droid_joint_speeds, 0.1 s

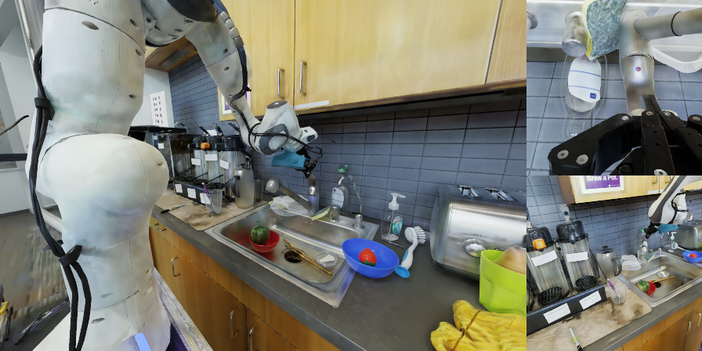R joints 14 11 -10 -131 26 182 -23, 673 4 212, 64 1 -77, -1 100 0, 0. Camera -32 -372 367, 73 66 -19, 66 -75 -2

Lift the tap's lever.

[-0.01, 0.00, 0.01, 0.00, 0.01, 0.01, -0.01, 1.00]
